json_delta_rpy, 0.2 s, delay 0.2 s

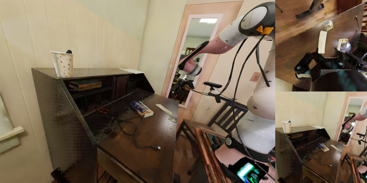R 334 -366 132, 24 37 -90, 41 80 44, 67. Camera 389 490 387, 32 -89 -32, -91 -38 17

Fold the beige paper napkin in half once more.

{"arm": {"position": {"x": 0.7, "y": -1.2, "z": -0.4}, "rotation": {"roll": -0.1, "pitch": -0.3, "yaw": 0.2}, "grip": 1.00}}
